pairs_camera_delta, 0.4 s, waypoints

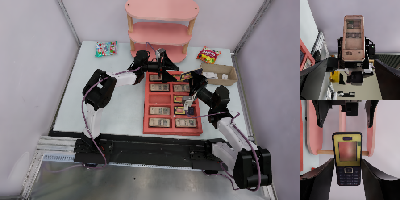R 205 -112 858, -68 -63 37, -1 -51 -86, 49. L 129 -135 879, 100 4 -2, 1 -49 -87, 86. Camera 946, 2 -47 -88

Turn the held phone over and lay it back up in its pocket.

R: position x=-11 y=+1 z=-7 rotation rx=+1.5 ry=-2.3 rz=-2.2 grip=-43 | L: position x=+14 y=+5 z=-13 rotation rx=-0.6 ry=+0.9 rz=+0.7 grip=+1
